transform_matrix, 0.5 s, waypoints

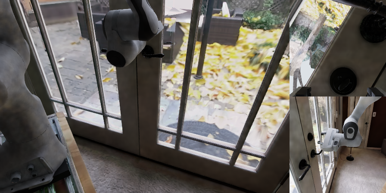R 526 230 298, 79 61 5, -52 70 -49, 71. Camera 81 -498 560, 42 69 -59, 85 -52 -1
matrix: 0.336 -0.516 0.788 0.526 -0.364 0.700 0.614 0.230 -0.869 -0.493 0.047 0.298; gripper: 0.071

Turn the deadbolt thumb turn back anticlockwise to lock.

matrix: 0.023 -0.607 0.794 0.538 -0.036 0.794 0.607 0.261 -0.999 -0.043 -0.004 0.307; gripper: 0.074
